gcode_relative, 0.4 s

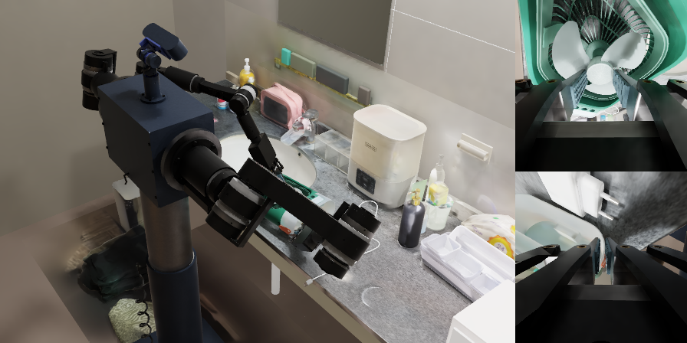R 383 -138 38, 22 75 -62, -87 -13 -47, 7. L 460 29 95, 28 -35 -89, 78 63 0, 40. Camera -590 -1270 1310, 49 67 -56, 81 -59 0

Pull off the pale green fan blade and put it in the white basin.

T1 G91 G1 X0.0 Y0.0 Z0.0 A0.0 B0.0 C0.0 S0.0
T2 G91 G1 X0.3 Y-1.1 Z51.6 A0.0 B0.1 C0.0 S29.5
